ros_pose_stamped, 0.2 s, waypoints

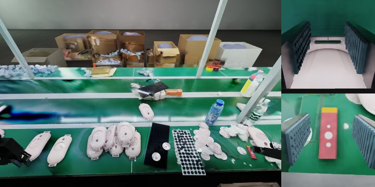R 468 -676 59, 59 -16 -79, -26 -97 1, 45. L 389 609 48, -1 1 -100, -3 100 1, 36. Base. Camera 107 0 736, 80 0 -61, 0 -100 1
right_pose: {position: {x: 0.4679, y: -0.6760, z: 0.0590}, orientation: {x: 0.939, y: -0.123, z: 0.318, w: 0.046}}
right_gripper: {position: 0.0455}
left_pose: {position: {x: 0.3892, y: 0.6089, z: 0.0479}, orientation: {x: 0.013, y: -1.000, z: -0.003, w: 0.005}}
left_gripper: {position: 0.0361}
base: {forward: 0.0000, left: 0.0000, turn_left: 0.000}

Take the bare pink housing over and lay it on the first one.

right_pose: {position: {x: 0.4638, y: -0.6756, z: 0.0474}, orientation: {x: 0.944, y: -0.123, z: 0.304, w: 0.042}}
right_gripper: {position: 0.0396}
left_pose: {position: {x: 0.3895, y: 0.6094, z: 0.0382}, orientation: {x: 0.013, y: -1.000, z: -0.003, w: 0.005}}
left_gripper: {position: 0.0196}
